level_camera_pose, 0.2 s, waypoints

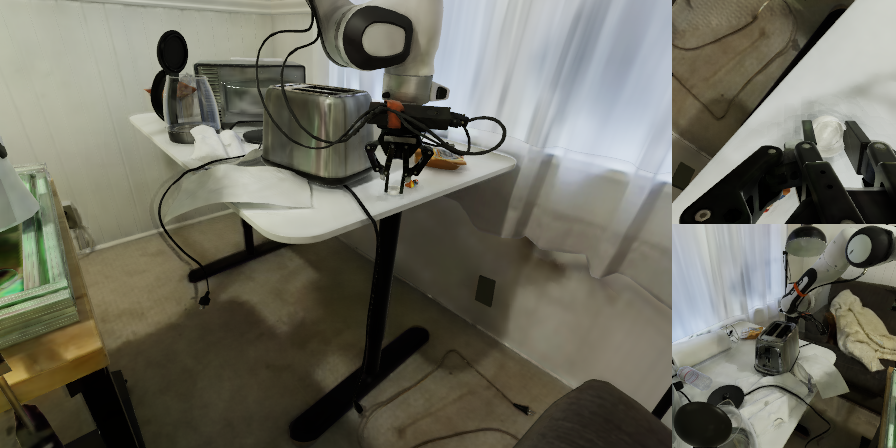R 130 263 662, 0 100 2, -98 0 18, 27. Camera 279, 2 47 88, 100 -3 0
R533566416500600502402500518027

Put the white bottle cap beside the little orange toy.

R533566415500600500401500515000
